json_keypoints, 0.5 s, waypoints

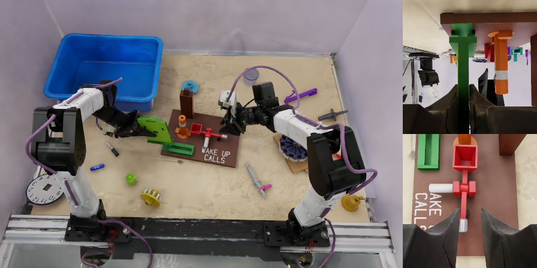R 338 -74 100, 15 84 -52, 99 -17 2, 25. L 302 160 101, -10 -68 -73, 99 -17 2, 10. Camera -158 -1 963, 47 0 -88, 2 -100 2
{"right": {"points": [319.5, -175.4, 162.4, 315.5, -70.7, 99.8, 359.8, -78.2, 100.5]}, "left": {"points": [314.3, 241.1, 188.2, 316.9, 157.6, 100.8, 287.3, 162.5, 100.4]}}

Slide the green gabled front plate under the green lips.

{"right": {"points": [319.5, -175.2, 162.5, 315.6, -70.5, 99.9, 360.0, -78.1, 100.6]}, "left": {"points": [314.0, 247.5, 187.2, 311.9, 174.5, 91.4, 292.2, 177.9, 91.4]}}
